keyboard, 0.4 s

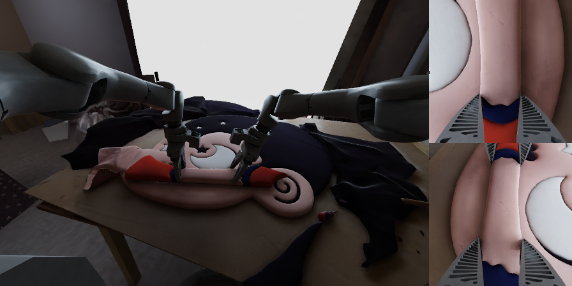R 87 506 599, -39 92 1, -2 -2 100, 82. L -148 510 611, 0 100 3, -8 3 -100, 76. Base. Camera 570, 0 50 86, 100 0 0

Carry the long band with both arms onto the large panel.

R> f1 w1 z22 L> d3 f1 z22
